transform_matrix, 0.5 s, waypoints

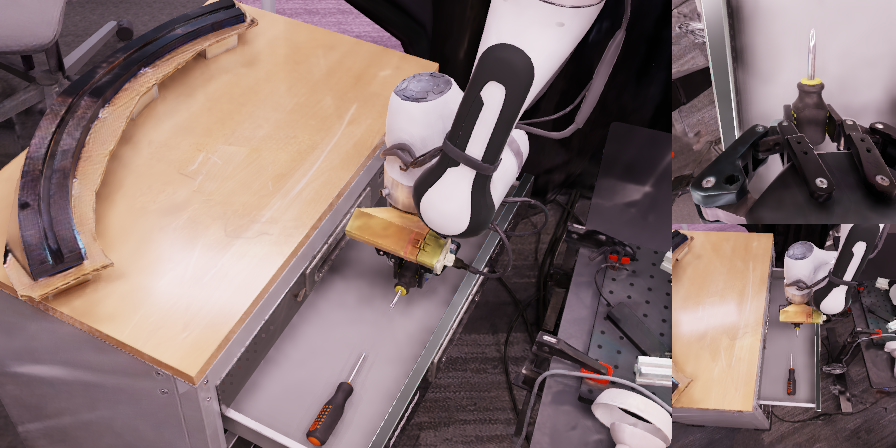R 428 56 -127, -2 1 -100, 100 -6 -2, 32. Camera 199 846 827, 28 -63 -72, -91 -41 0
matrix: 0.057 0.998 -0.023 0.428 0.998 -0.057 0.007 0.056 0.006 -0.023 -1.000 -0.127; gripper: 0.032

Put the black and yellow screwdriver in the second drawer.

matrix: 0.092 0.996 -0.007 0.437 0.996 -0.092 0.004 0.058 0.003 -0.007 -1.000 -0.195; gripper: 0.000
